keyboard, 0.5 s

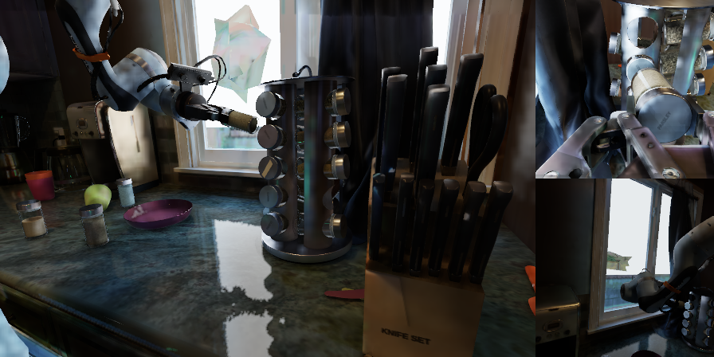R -91 5 668, 82 25 -51, -53 -1 -85, 47. Camera 278, -1 24 97, 100 4 0

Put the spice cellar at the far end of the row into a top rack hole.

> d25 r11 s16 k3 l6 x40
